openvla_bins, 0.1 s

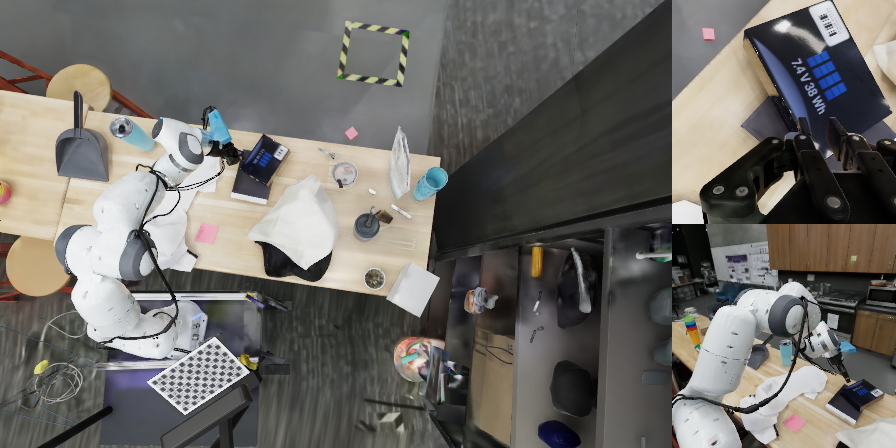R -367 -266 1339, 53 8 84, 45 82 -36, 23. Camera 1397, -1 -13 -99

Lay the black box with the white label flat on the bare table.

134 120 130 112 136 118 68
